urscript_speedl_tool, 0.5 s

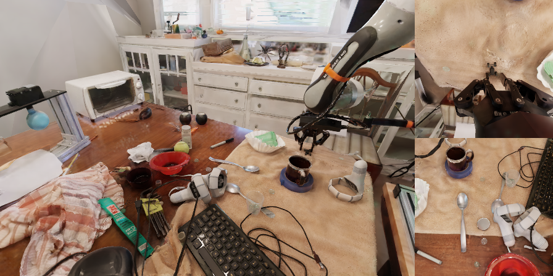R 424 494 722, 1 100 -1, -93 2 37, 34. Camera 512, -1 52 86, 100 1 0

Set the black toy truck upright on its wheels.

speedl(in_tool([0.000, -0.001, 0.000, 0.00, 0.00, 0.00]), a=5)
rq_move(152)
